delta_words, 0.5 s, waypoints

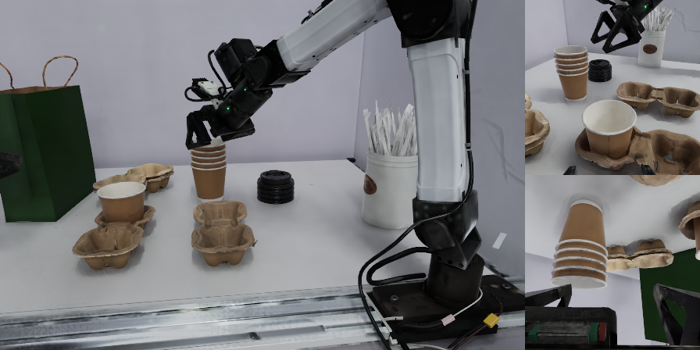R -115 171 769, -57 63 53, -67 1 -74, 91. L -420 172 591, 89 4 44, 45 -1 -90, 36. Camera 339, 0 31 95, 100 0 0

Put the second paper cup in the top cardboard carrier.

R right 30 down 2 away 21 tipnear 1 cw 4 open 1 L right 0 tipaway 0 open 1
